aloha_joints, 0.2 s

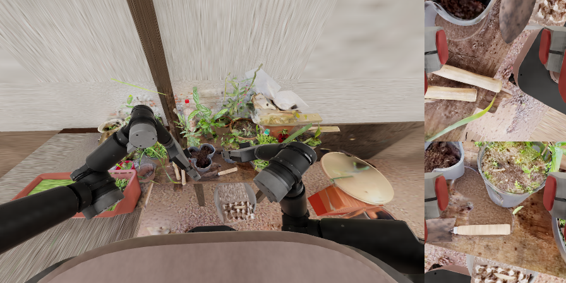R joints -76 125 -157 113 -39 -121 -151, 489 -136 176, 62 14 -77, 20 -98 -1, 106. L joints -138 -103 145 -86 -36 106 -8, 432 100 97, 11 -23 -97, -89 -45 1, 106. Torso joints 34. Base. Camera 79 0 703, 68 -2 -73, -3 -100 0
[-2.414, -1.804, 2.523, -1.498, -0.630, 1.845, -0.142, 1.00, -1.325, 2.176, -2.746, 1.977, -0.677, -2.112, -2.630, 1.00, 0.034, 0.000, 0.000, 0.000]

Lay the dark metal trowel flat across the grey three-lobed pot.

[-2.414, -1.805, 2.523, -1.498, -0.630, 1.845, -0.142, 1.00, -1.325, 2.176, -2.746, 1.977, -0.677, -2.112, -2.630, 1.00, 0.034, 0.001, -0.005, -0.018]
